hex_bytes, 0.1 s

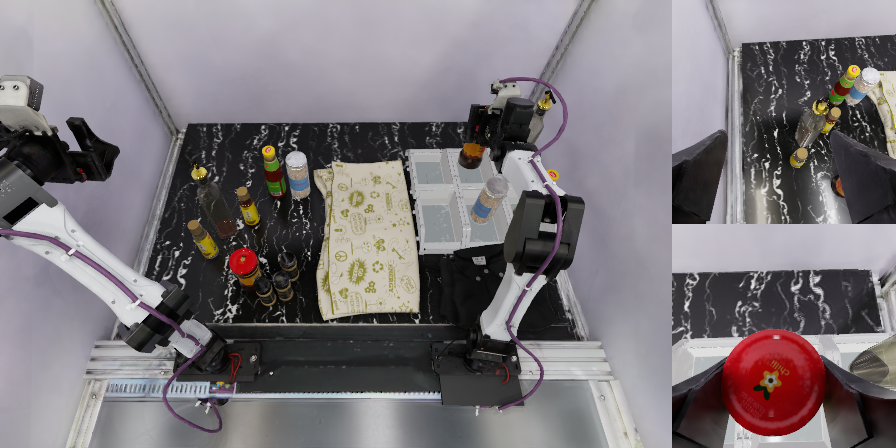R 381 755 752, -2 40 92, 100 1 1, 66. L -425 476 440, 9 30 95, 100 -1 -9, 86. Camera 951, -1 86 51, 100 1 0

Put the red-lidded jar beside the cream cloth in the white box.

7FA8017FE800800800B51800800800800800800000
